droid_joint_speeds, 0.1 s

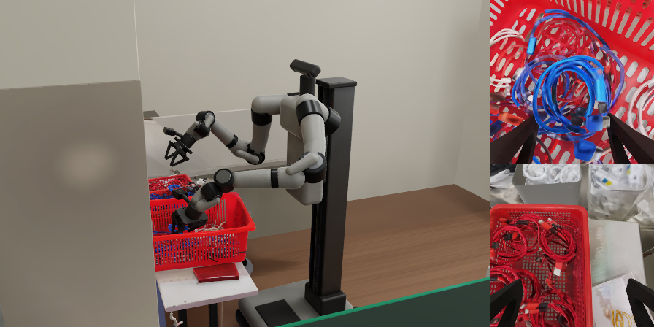R joints 5 22 25 -143 51 89 19, 506 -291 156, 72 -1 -70, 0 -100 1, 89. L joints -34 48 -35 -98 8 33 -50, 592 178 70, 31 -45 -84, -92 -37 -14, 60. Torso joints 536. Base. Camera 994 1714 886, -36 -87 -34, -92 38 0

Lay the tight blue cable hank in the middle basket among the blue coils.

[0.00, 0.00, 0.00, 0.00, 0.00, 0.00, 0.00, 0.01, -0.03, 0.03, 0.00, -0.06, 0.00, 0.05, -0.02, 0.38, 0.000, 0.000, 0.000, 0.00]
